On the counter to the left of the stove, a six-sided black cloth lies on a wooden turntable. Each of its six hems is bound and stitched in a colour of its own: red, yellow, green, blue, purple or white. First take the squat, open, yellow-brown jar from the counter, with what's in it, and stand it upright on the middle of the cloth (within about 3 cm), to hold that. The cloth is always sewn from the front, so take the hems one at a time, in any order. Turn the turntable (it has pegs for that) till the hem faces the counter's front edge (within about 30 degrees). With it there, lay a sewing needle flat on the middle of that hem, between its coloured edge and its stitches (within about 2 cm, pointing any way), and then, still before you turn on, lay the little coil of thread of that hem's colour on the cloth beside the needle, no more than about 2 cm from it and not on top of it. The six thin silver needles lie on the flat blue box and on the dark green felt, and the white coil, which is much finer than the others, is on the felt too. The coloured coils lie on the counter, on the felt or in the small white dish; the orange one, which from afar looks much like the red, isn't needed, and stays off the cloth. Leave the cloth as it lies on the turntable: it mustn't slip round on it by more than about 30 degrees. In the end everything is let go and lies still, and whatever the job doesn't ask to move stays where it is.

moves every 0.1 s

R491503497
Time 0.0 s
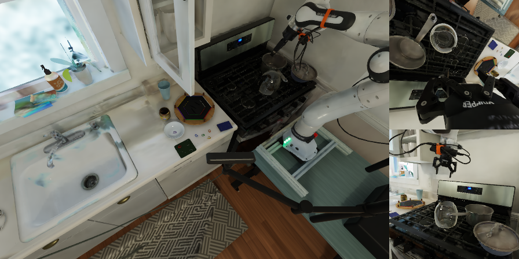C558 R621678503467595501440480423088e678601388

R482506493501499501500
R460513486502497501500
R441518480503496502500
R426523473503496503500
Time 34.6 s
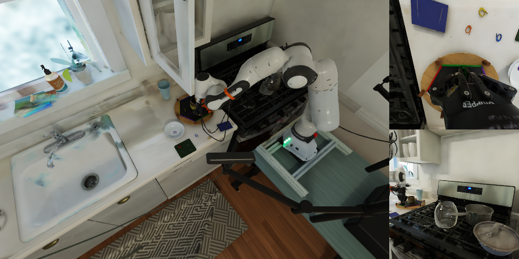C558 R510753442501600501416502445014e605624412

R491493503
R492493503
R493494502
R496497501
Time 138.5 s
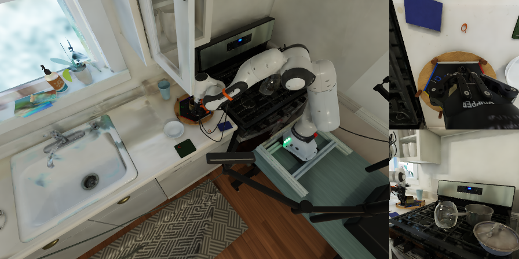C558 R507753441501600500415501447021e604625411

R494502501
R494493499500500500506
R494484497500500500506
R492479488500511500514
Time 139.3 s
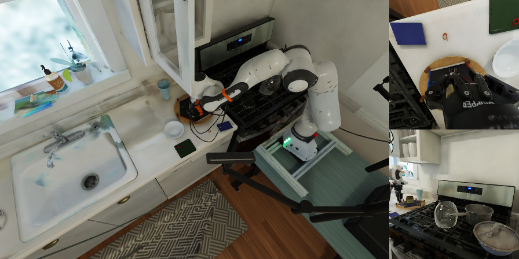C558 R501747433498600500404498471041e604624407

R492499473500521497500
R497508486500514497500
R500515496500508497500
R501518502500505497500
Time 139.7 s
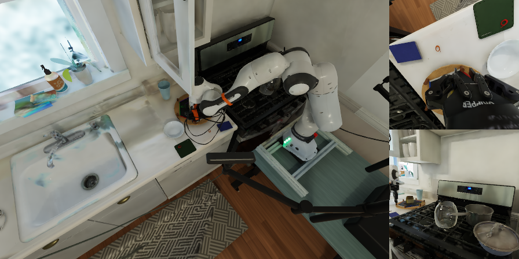C558 R500748427499600499401499483041e603625404

R501519503501503498500
R501515503501501499494
R502512502501500499494
R507507502501496500495
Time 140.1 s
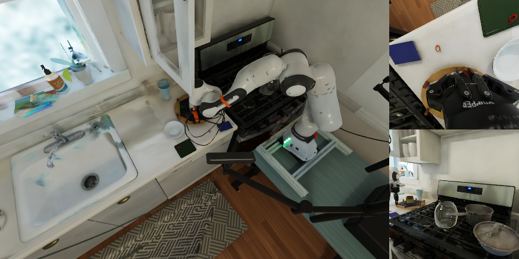C558 R501753428500600499401500484035e601627404

R512504503501493500500
R522501505501488500500
R531499507500485500500
R542496513500480499500
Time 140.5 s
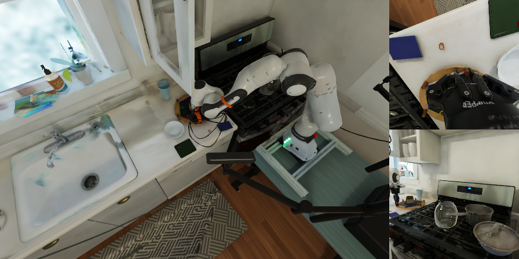C558 R503755428500600500403500476034e602626405

R551494517500477499500
R555493523500474499500
R556493527501473500500
R554494532501472500500
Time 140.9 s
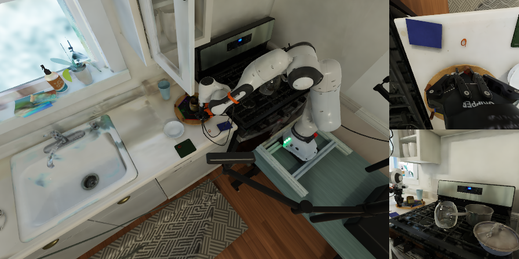C558 R516755435500600499412500452034e608620408

R550494534501472500500
R542494532501475500500
R534495529502478500500
R525495521502483500500
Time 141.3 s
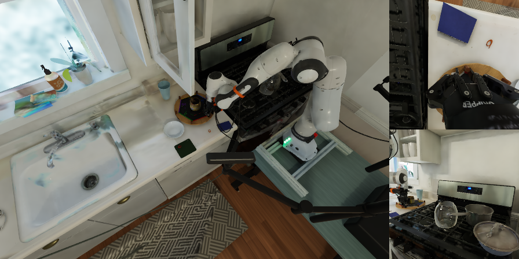C558 R526754445500600499425499434034e613617412

R518495515501486499500
R513495507501491499500
R510495503501494499500
R508495501501496499500
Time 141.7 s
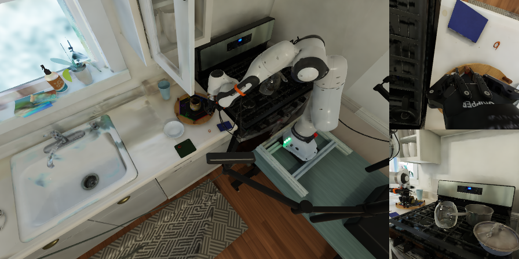C558 R528754448500600499430499428034e615616413

R508495500501497499500
R508495500501497499500
R507496500
R506496500
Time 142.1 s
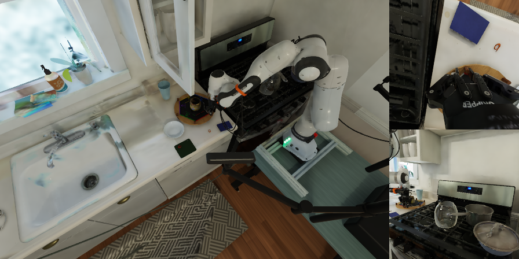C558 R529754448500600500432500427034e615615413

R504498501
R502499501
hold
hold
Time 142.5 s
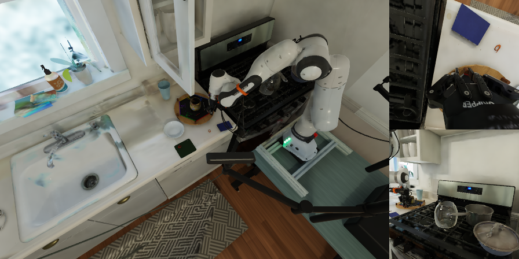C558 R530753448500600500432500426034e617615413

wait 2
R499497499
R498492497
R497484497
R495477497
R485478485500495500500
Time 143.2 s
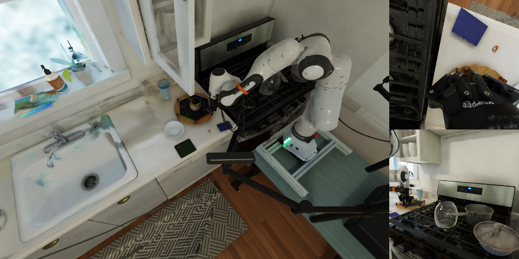C558 R530751448501600500433501426034e618614412

R474482474500489500500
R459489456500477500489
R447496443500467500489
R438501436500458500483
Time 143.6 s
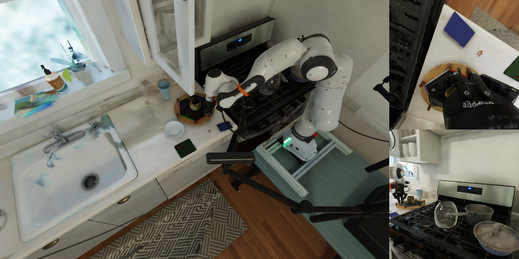C558 R521744435500600500452500412023e617614410

R434506435500452500492
R432510437500449500491
R431512439501448500500
R431516441501450499500
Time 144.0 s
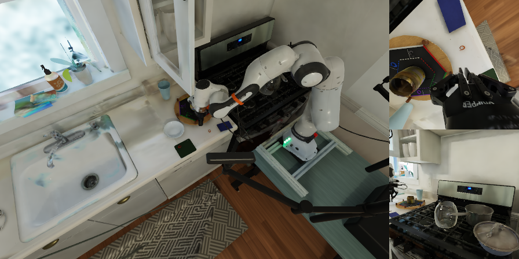C558 R505743415500600500502500400013e609619407

R432520441500452499500
R440526449500461499500
R447531458500469500500
R459532472500479500500
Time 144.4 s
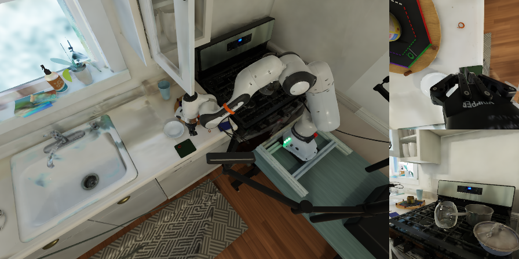C558 R491748400500600501541501409013e599629405

R469531480500485500500
R477528488500490499500
R483525492500493499500
R487521494500496500500
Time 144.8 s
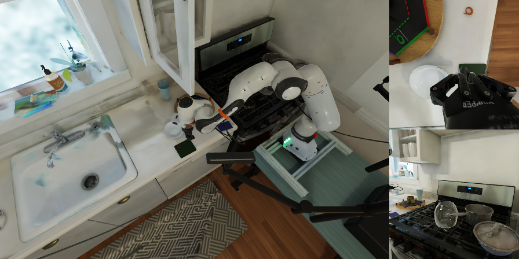C558 R487754398500600501550500414013e594636405

R489518494
R491516494
R491514493
R490513493
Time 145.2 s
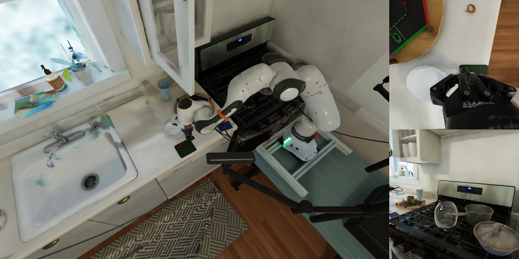C558 R487756398501600501551500414013e593637405

R490513493
R490513493
R490514493
R490514493
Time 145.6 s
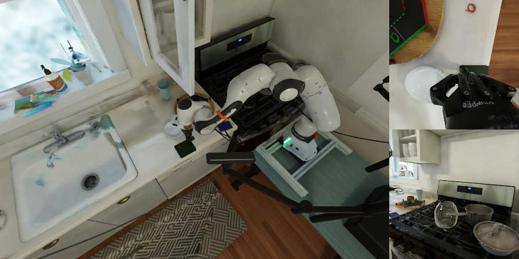C558 R487757398502600501551500414013e593638405

R490514493
R489514493
R489514494
R488513494
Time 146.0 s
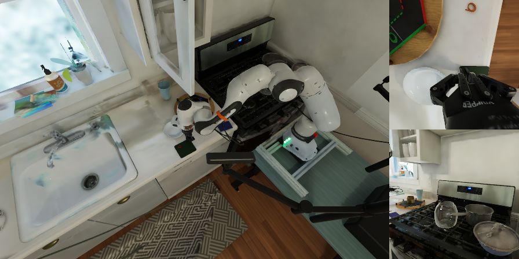C558 R487758398502600501551500414013e593638405

R488512494
R488511494
R488511494
R489510494
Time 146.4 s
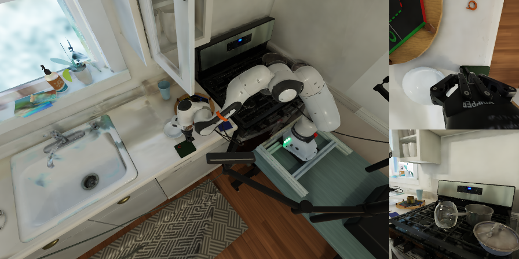C558 R486759397501600500551500414013e592639405

R490510494
R493507496
R496504499
R497504500
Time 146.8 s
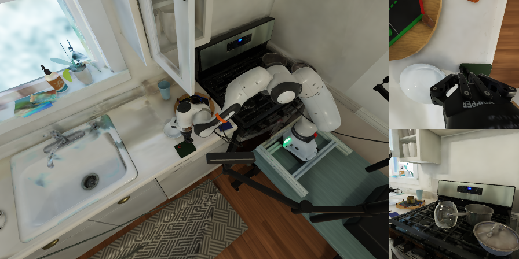C558 R485760396500600501552501415013e591641404

R498504500
R498504500
R499504500
R499504500
R499504500
R499504500
R499504500
R499504500
R499504500
R499504500499500500487
R499504500499500500487
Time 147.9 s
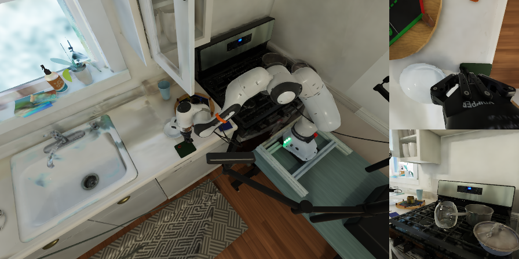C558 R484760396500600501552501415006e591641404

R499504500499501500490
R500504502
R500504502
R500504502
R500504502
R500504502
R500504502
R500504502
R500491503499505500500
R501478505499508500500
R508462517499523500500
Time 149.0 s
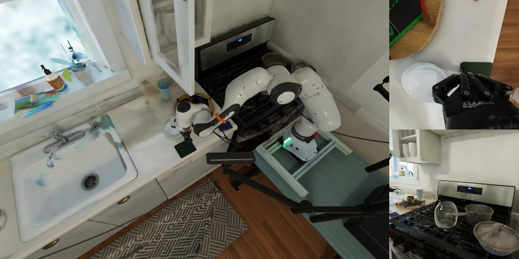C558 R483759397499600501549502413001e591640404

R518447527499535499500
R531445540499546498500
R543448548499552497500
R552461551498556497500
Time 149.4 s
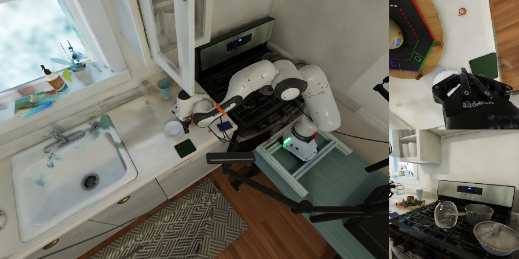C558 R483749408497600502516502401001e595635405

R556473551497557497500
R558484550497558497500
R556490549497558498500
R553497547497555499500
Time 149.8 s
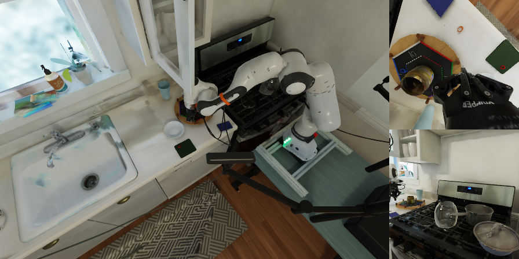C558 R493745426500600503461503408001e601627407

R551501546497552500500
R545505537497543500500
R540507528496535500500
R531508514496525500500
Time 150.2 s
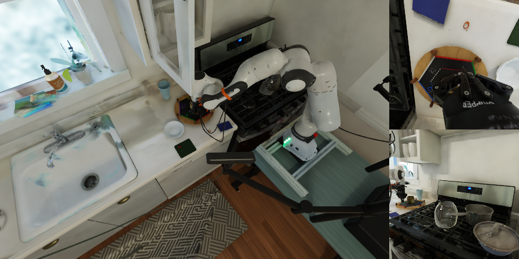C558 R504749442500600503423502436001e603625409

R525508503496519500500
R519506496497512500500
R515505492497508500500
R513502492497506500500
